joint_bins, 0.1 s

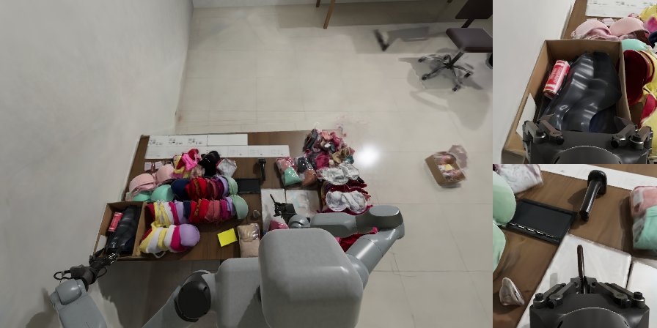R joints 6 35 -90 118 91 1 47, 424 -121 75, 60 23 -77, 36 -93 0, 9. L joints 128 -41 -93 -75 -40 17 49, 189 749 183, 68 3 -74, 5 -100 0, 89. Camera 40 55 1326, 47 -1 -88, -4 -100 -1

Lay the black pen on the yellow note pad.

130 125 129 133 129 126 129 0 128 128 128 128 128 128 128 255
